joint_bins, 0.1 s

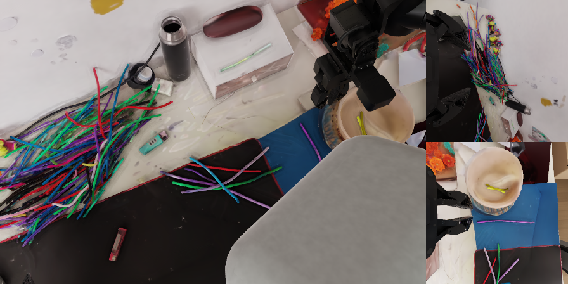R joints -71 -66 88 -100 17 -50 78, 311 -299 120, -20 -2 -98, 8 100 -3, 18. L joints 33 8 59 -140 0 45 -77, 266 444 216, 74 -31 -60, -37 -93 1, 92. Camera 160 70 905, 23 -11 -97, -44 -90 0

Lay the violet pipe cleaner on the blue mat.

131 147 129 134 137 130 127 49 128 128 128 128 128 128 128 255
